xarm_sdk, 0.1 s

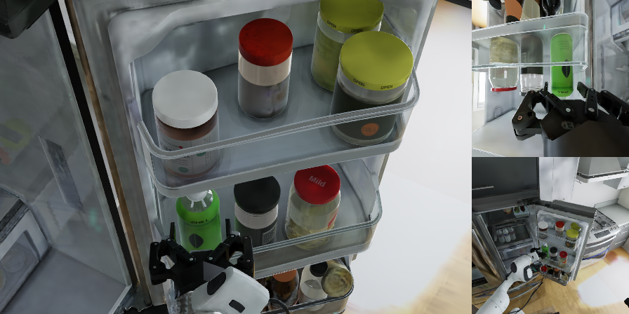R 429 -288 447, 55 -75 -38, 81 59 0, 75. Camera 128 88 1329, 30 -47 -83, -84 -54 0
arm.set_servo_cartesian([428.9, -287.5, 446.9, 179.9, 67.9, 126.2])
arm.set_gripper_position(725)

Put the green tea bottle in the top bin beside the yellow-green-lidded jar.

arm.set_servo_cartesian([443.2, -300.9, 444.0, 180.3, 68.9, 127.4])
arm.set_gripper_position(720)
